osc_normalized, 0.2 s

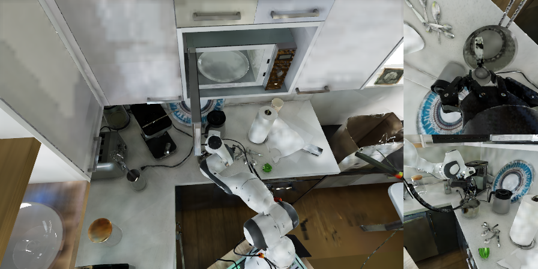R 671 -99 170, 34 -18 -92, -4 98 -21, 55. Camera 115 309 1439, 45 -28 -85, -53 -85 0

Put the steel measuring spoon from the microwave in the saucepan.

[0.002, 0.004, -0.003, 0.000, 0.000, 0.000, 0.65]
